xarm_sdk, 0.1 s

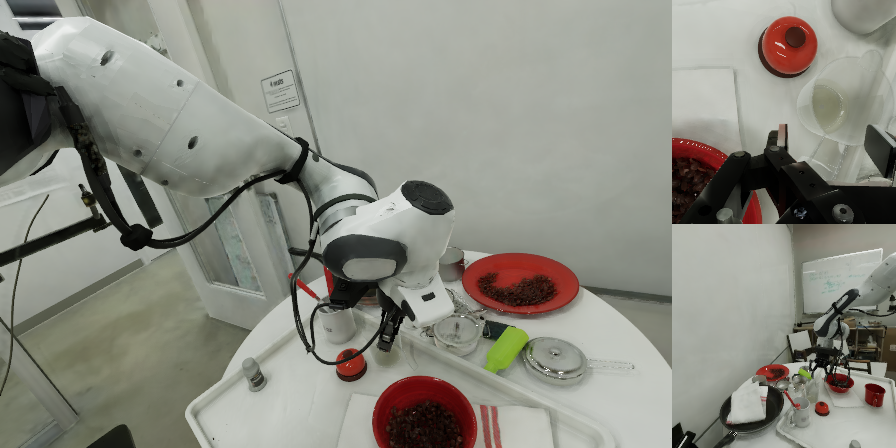R 635 -71 117, 3 42 -91, 90 38 21, 58. Camera 297 -453 578, 55 74 -38, 72 -65 -24
arm.set_servo_cartesian([634.7, -70.9, 116.9, 167.1, -21.5, 117.7])
arm.set_gripper_position(594)

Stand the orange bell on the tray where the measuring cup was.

arm.set_servo_cartesian([604.6, -53.0, 114.3, 166.3, -10.8, 128.0])
arm.set_gripper_position(635)
